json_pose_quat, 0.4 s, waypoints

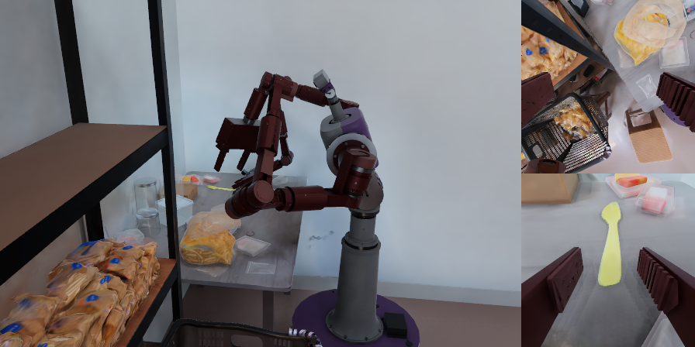R 607 -438 32, 86 -7 -50, -8 -100 0, 47. L 469 384 422, 39 -1 -92, -56 -80 -23, 92. Base. Camera 189 1732 900, 12 -93 -34, -99 -13 0
{"right": {"position": [0.607, -0.438, 0.032], "rotation": [0.019, 0.866, -0.034, 0.499], "gripper": 0.047}, "left": {"position": [0.469, 0.384, 0.422], "rotation": [0.060, -0.928, 0.313, -0.190], "gripper": 0.092}, "base": [0.000, 0.000, 0.000]}

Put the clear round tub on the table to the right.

{"right": {"position": [0.619, -0.398, 0.084], "rotation": [-0.004, 0.851, -0.014, 0.525], "gripper": 0.061}, "left": {"position": [0.470, 0.384, 0.422]}}
